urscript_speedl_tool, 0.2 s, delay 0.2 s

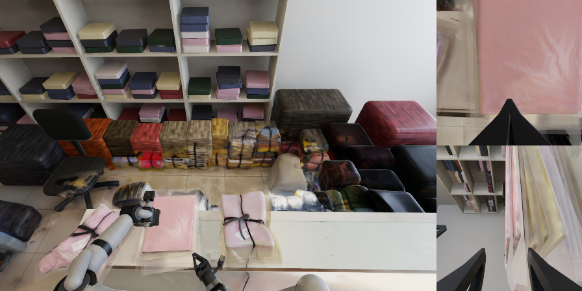R -127 1104 366, -59 2 81, 2 100 0, 41. L -312 935 471, -3 93 38, 100 3 0, 0. Camera 1212, -1 71 71, 100 2 0

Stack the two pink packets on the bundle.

speedl(in_tool([0.000, -0.005, 0.004, 0.00, 0.00, 0.00]), a=5) # right
rq_move(134) # right
speedl(in_tool([-0.012, -0.009, 0.007, 0.00, -0.01, 0.00]), a=5) # left
rq_move(255) # left
